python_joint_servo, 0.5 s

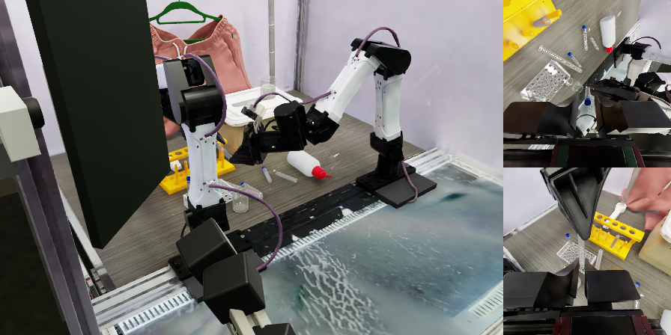R joints 79 100 48 35 40 11, 177 126 144, 75 62 -22, 64 -77 -1, 11. L joints -8 90 71 -69 46 13, 224 155 172, -9 -72 -69, -33 -63 70, 32. Camera -684 659 723, 71 -48 -52, -57 -82 0
right.servo_j([1.387, 1.740, 0.845, 0.603, 0.690, 0.192])
right.gripper.move(0.011)
left.servo_j([-0.143, 1.566, 1.239, -1.210, 0.807, 0.221])
left.gripper.move(0.032)

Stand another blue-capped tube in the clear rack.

right.gripper.move(0.000)
left.servo_j([-0.144, 1.539, 1.213, -1.202, 0.810, 0.199])
left.gripper.move(0.031)
